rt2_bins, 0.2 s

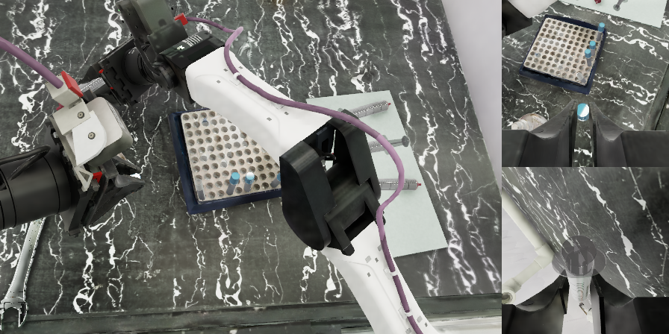R 443 187 59, 33 63 -71, -47 -54 -70, 21. L 216 80 229, 49 -78 -38, -85 -53 -1, 14. Camera 23 15 703, 41 -13 -90, 1 -99 14

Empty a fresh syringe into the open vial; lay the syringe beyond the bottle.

0 127 127 122 126 131 127 255 128 128 128 128 128 128 255
